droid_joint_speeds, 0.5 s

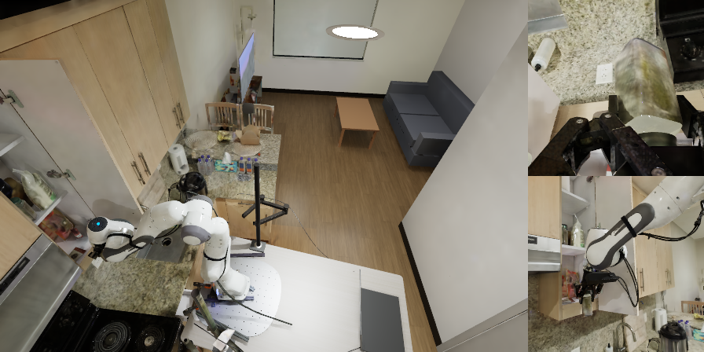R joints 3 -9 9 -129 -12 145 26, 591 107 671, 45 -6 -89, 9 100 -2, 55. Camera -386 570 1858, 17 -70 -69, -97 -23 0

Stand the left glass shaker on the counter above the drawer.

[0.15, 0.48, -0.11, 0.08, -0.57, 0.04, 0.89, 0.82]
